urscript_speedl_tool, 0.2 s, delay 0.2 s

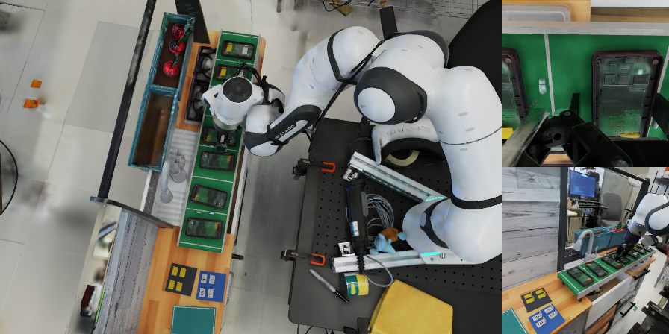R -94 1218 416, -18 98 0, -13 -2 -99, 71. Camera 1291, 0 97 25, 100 0 0

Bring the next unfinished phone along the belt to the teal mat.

speedl(in_tool([-0.002, -0.001, 0.002, 0.00, 0.00, 0.00]), a=5)
rq_move(52)
